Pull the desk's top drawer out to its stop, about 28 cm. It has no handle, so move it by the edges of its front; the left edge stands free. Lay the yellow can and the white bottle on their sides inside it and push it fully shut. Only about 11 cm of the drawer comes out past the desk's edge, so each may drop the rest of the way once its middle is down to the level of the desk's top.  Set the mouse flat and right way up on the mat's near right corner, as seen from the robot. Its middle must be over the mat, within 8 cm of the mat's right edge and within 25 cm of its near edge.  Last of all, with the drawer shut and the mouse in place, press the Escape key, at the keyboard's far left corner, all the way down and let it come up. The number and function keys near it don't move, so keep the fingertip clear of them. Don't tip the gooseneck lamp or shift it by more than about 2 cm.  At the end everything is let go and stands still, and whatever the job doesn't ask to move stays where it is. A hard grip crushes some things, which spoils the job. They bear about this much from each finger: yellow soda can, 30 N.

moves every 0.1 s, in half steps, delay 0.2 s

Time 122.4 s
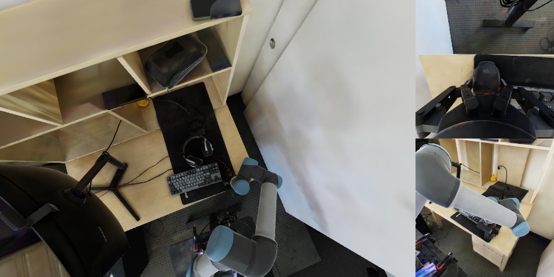C581 R545793229496600508407500463065

R499498499500500500513
R499500499500500500513
R500500500500500500513
hold
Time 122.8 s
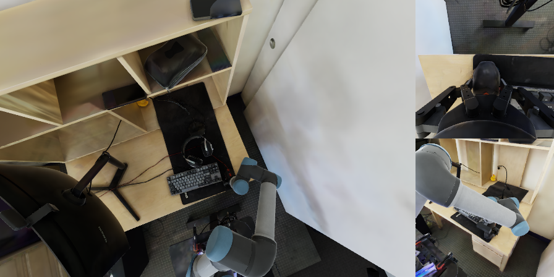C581 R544793229497600508407500464078

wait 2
R501476501
R501454501
R496406501
R489366500
R445356499500500500460
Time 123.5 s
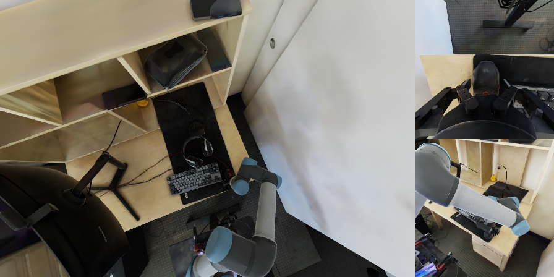C581 R544789229497600508407500463078

R404358498499502499460
R357392497496504499460
R323426494496504499490
R301454494496506499460
